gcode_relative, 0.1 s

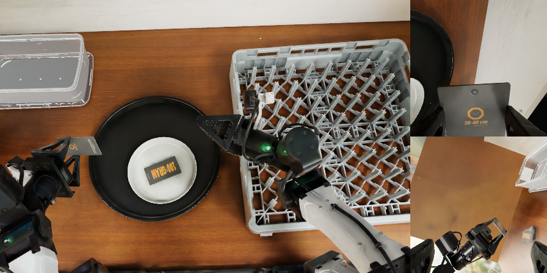R 294 -2 292, 40 91 9, 31 -4 -95, 79. L 278 291 214, 87 -21 -45, 48 14 86, 49. Camera 23 -7 900, 37 1 -93, -3 -100 -2

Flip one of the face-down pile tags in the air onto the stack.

T1 G91 G1 X-4.0 Y13.9 Z-8.4 A0.6 B3.7 C5.0 S77.7
T2 G91 G1 X-8.6 Y-16.5 Z4.2 A0.1 B-3.6 C-3.9 S45.6
